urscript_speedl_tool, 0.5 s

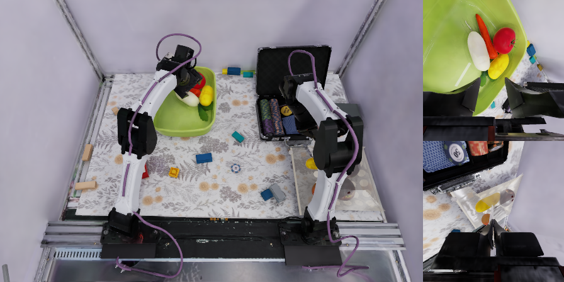R 356 806 492, 57 82 -5, 82 -57 -4, 2. L -100 816 742, 1 81 59, 71 -41 56, 63. Camera 950, -2 86 51, 100 2 0

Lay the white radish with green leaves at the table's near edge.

speedl(in_tool([0.000, 0.000, 0.000, 0.00, 0.00, 0.00]), a=5) # right
rq_move(255) # right
speedl(in_tool([0.010, -0.004, 0.010, 0.04, 0.03, -0.05]), a=5) # left
rq_move(76) # left
